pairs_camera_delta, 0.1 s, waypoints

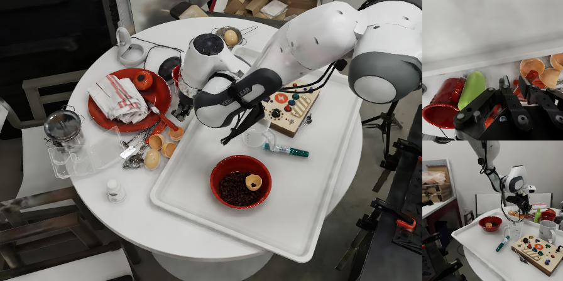R -80 -75 1364, -21 43 88, -58 67 -47, 19. Camera 1148, -1 -57 -82

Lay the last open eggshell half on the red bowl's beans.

position x=-1 y=+7 z=+5 rotation rx=-0.3 ry=+0.8 rz=+0.1 grip=-1
